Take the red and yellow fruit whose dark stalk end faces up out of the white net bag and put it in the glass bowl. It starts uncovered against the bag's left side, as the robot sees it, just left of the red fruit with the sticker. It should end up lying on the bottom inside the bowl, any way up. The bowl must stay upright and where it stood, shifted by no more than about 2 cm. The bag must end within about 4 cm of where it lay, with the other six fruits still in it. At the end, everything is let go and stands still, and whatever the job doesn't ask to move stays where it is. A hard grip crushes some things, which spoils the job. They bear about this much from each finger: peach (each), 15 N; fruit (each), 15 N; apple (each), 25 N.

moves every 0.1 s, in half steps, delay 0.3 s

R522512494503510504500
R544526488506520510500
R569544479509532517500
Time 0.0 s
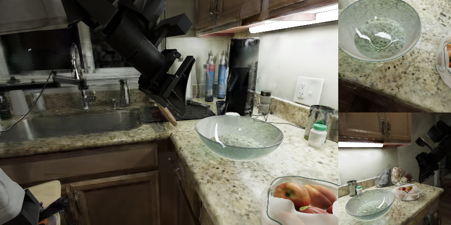C518 R502534353564567538551500414073

R584562476510540524500
R587568476511544525500
R588564478514546524500
R588558474513548521500
R589558472513550521500
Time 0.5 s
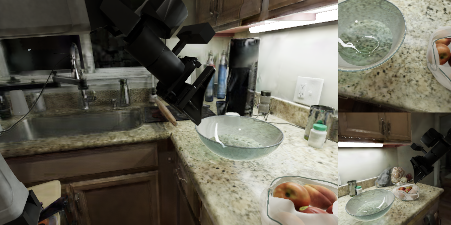C518 R513540350565569531538506408073

R590560470512552523500
R591562469512552523500
R589566468512552523500
R585568467511552525500
R585570467511552525500
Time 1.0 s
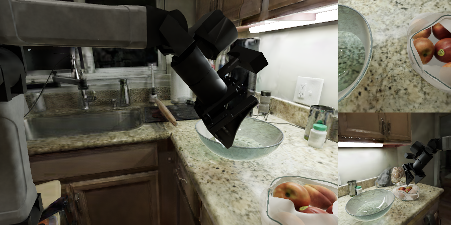C518 R531550346563576519509517402073

R585570467512552523500
R579568469512550523500
R572564470511546522500
R560556474509540517500
R551550478507534513500
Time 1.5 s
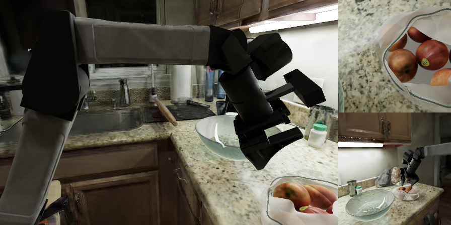C518 R549560340555583507477523405073

R530540483503524511500
R516532488502516508500
R504530489500510509500
R500530488500508509500
R500532488498508508500
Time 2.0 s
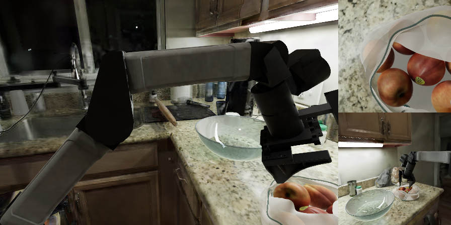C518 R560566338550586501459526413073

R500536488497506510500
R499534490498506508500
R498526492499504506500
R497510496
R497506498
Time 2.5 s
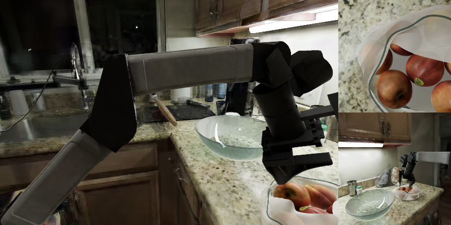C518 R560567337549587500455525414073

R496506500
R497504501
hold
R502496501
R502496501
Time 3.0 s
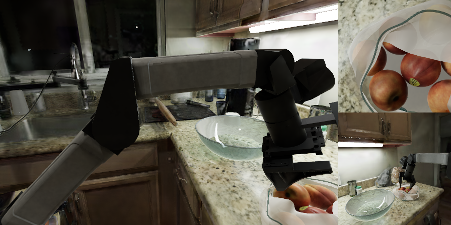C518 R560570336547588499453524415073

R502496501
R502496501
R502496501
R502496501
R500496500
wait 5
R507504499501500498500
R515510497500502496500
R521526496
R519542495
R522556494
R523572497499502506500
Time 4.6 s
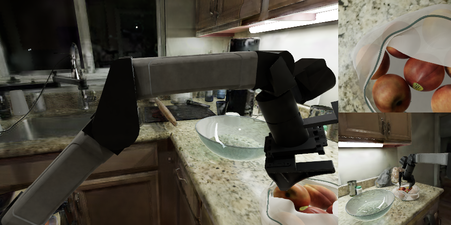C518 R562570336550587499454526415073

R525578500498500508500
R524572502498500508500
R526564503
R530550503
R529530502
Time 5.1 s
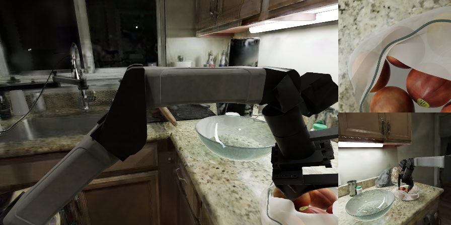C518 R567576336551586499454527416073

R524524502
R517518503
R510518503
R506518501
R503518502
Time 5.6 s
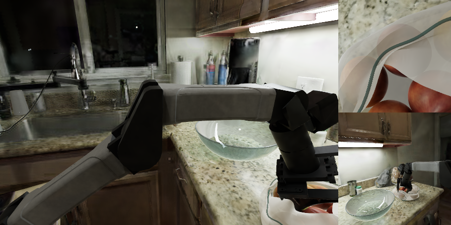C518 R571585336549587499453525416073

R503518502
R503518502
R503518502
R501516503
R499514502
R496514503
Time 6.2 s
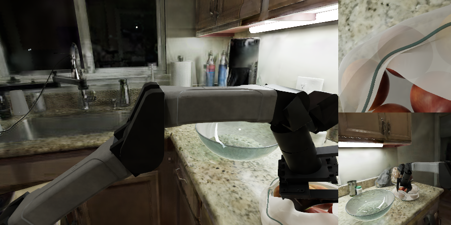C518 R572585336550587499453526416073

R495512502
R495512502
R496512500
R496512500501500503495
R496510500501500503495
R495510502501500503493
R497504501501500503493
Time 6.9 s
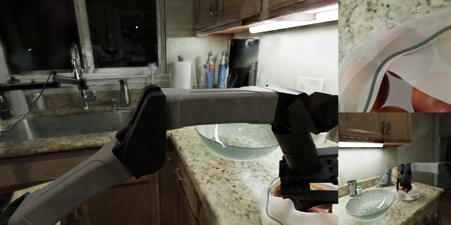C518 R572585336550586499453526416072

R496502500499500502495
R498500499499500502493
R497500498499500502493
R498500499500500500493
R498500499500500500493
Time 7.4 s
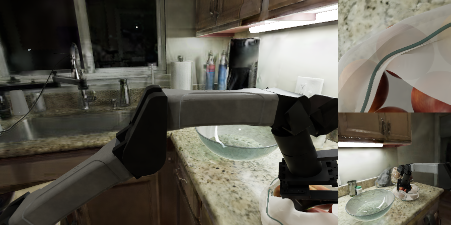C518 R572587337550587499453526416063

R497500498499500502495
R497500498499500502495
R497488496500500500506
R498478495500500496500
R499460490501500494500
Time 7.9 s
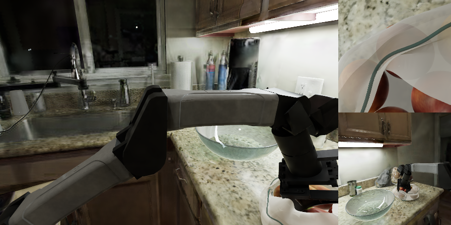C518 R572587337550587499453526416060

R495444484502500492500
R495420476502500488500
R494396469503500483500
R499364474503498474500
R504332481504496464500
R505296503506492453500
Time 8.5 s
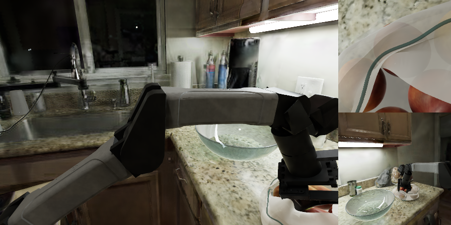C518 R571587336549587499453526416060

R509268521508488445500
R504264555508478440500
R497278579506470441500
R487314609502460448500
R476346629499454456500
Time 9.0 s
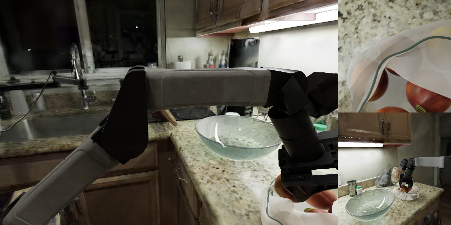C518 R570572333557582500457529414060

R473378634498452462500
R471392628497452464500
R472404627496452466500
R472414627495450468500
R475436630494450469500
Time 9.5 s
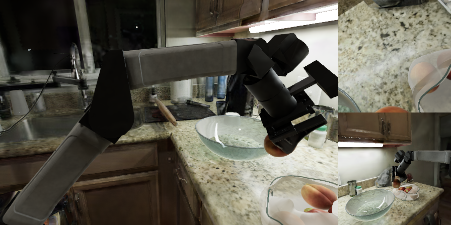C518 R569557354570571513485532406060

R480458633496450470500
R484492631493452475500
R482528625491452483500
R486548607490460490500
R492548592493464492500
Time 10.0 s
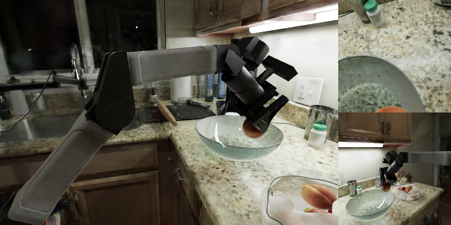C518 R564556379570565529517525405060

R499528571497474489500
R508502559503478486500
R514478549507484483500
R511476541510488487500
R509484537509490489500
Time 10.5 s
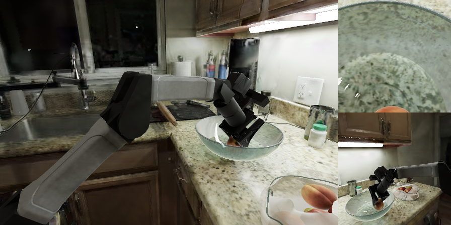C518 R559582395559573535537514408060

R505492535507490492500
R503490531507492495500
R500488528507492495500
R499488527507492495500
R499486527507492495500
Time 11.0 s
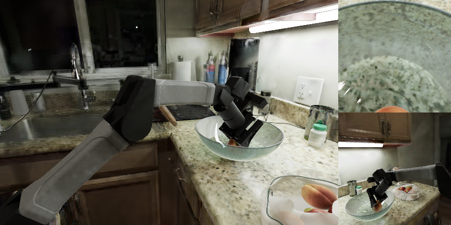C518 R561583397560571537540513409060

R497488526506494497500
R497488526506494497500
R496488523506494497500
R495488520505494498500
R495490513
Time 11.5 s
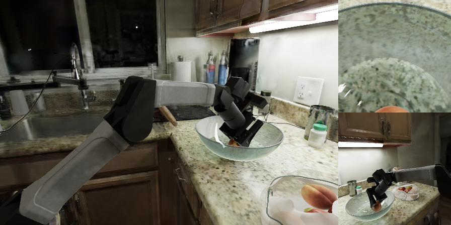C518 R561583398560570538541513410060

R498490508
R500490504
R501488503
R502488501
R503488499
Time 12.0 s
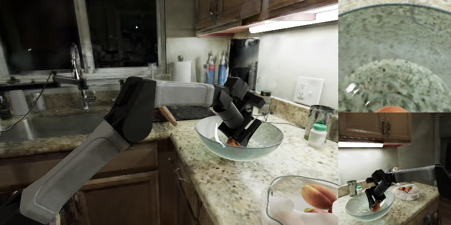C518 R561584401560569541544514411060

R504488497
R504490497
R505490496
R505490496
R504490497
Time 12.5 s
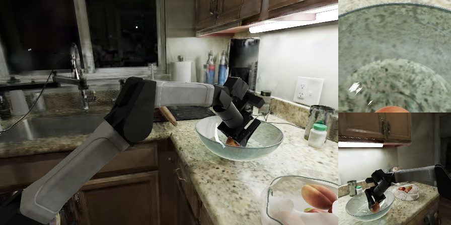C518 R560583401559569541544515412060

R504490497
R504490497
R504490497
R504490497
R504490497
R504492497
R504492497501502498514
R504492497501502498514
R503494499501502498509
R501496498
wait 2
R490482490
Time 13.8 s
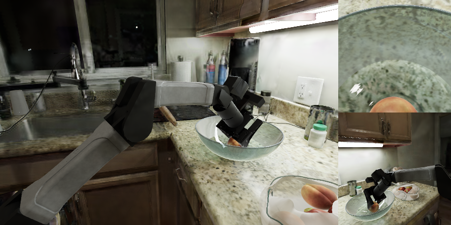C518 R561583401559569542544515412075

R478468483
R458442469
R448412462
R442386456
R439378454
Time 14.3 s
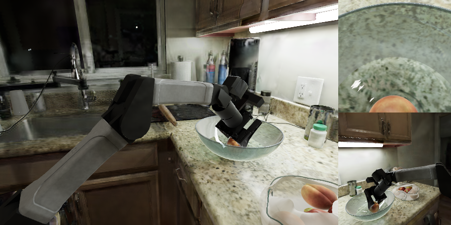C518 R559582400559570541544515411075

R442394456
R447416459
R456444464
R463462468495500504500
R475480479
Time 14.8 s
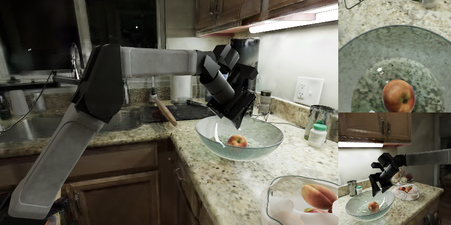C518 R549558393561567543544516412075

R486488485
R491492488
R491496488
R492496489
R492496489
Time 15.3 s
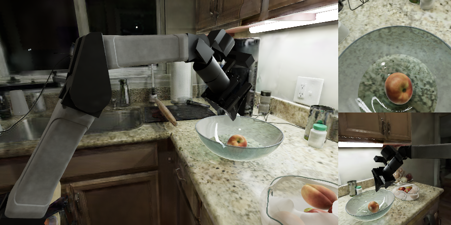C518 R544551390560568542544516412075

R493496492
R494496494
R496502495
R497510496
R499514497
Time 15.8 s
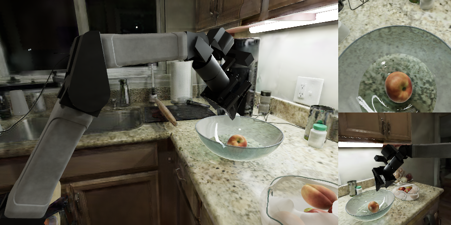C518 R543550390560568542544516412075

R501512498
R500506500
R500504500
R502504501
R503504499
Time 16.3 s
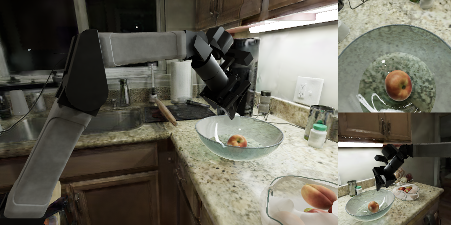C518 R542550389560568542544515412075

hold
hold
hold
hold
hold
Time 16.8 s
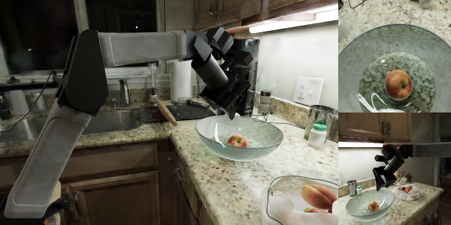C518 R542550389560568542545515412075

hold
hold
hold
hold
hold
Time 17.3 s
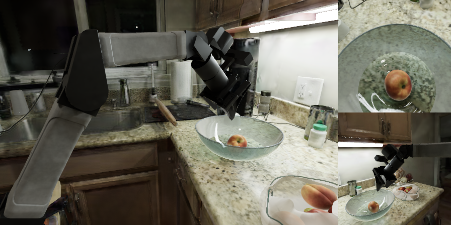C518 R542550389560568542545515412075

done
